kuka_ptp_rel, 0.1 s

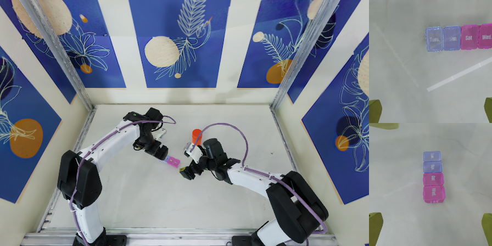R joints 32 91 45 6 -23 -17, 314 -31 104, 38 71 -60, 88 -48 -2, 92. L joints -27 110 96 -69 0 2, 346 125 132, 10 -5 -99, -47 -89 0, 92. Camera -73 -30 860, 63 1 -78, 0 -100 -1

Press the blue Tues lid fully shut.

R: PTP_REL {A1 0.06, A2 0.19, A3 0.02, A4 0.09, A5 0.06, A6 0.12}
R: GRIP(92.8)
L: GRIP(92.8)
